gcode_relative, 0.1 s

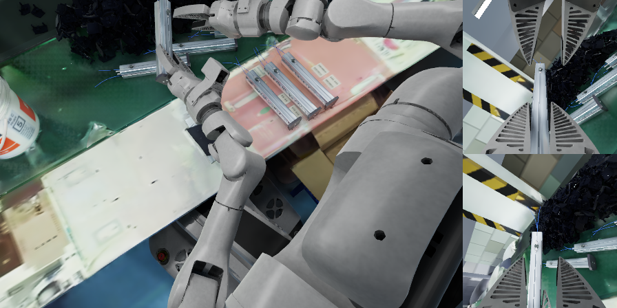R 406 -292 243, 87 21 -44, -27 -54 -80, 61. L 402 -198 200, 94 -31 -14, -29 -52 -80, 38. Base. Camera -76 102 834, 23 -28 -93, -77 -64 0

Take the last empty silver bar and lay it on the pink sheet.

T1 G91 G1 X2.5 Y2.1 Z2.5 A0.5 B-0.4 C-0.3 S62.6
T2 G91 G1 X1.3 Y-0.3 Z-0.1 A0.3 B-0.2 C0.0 S0.5
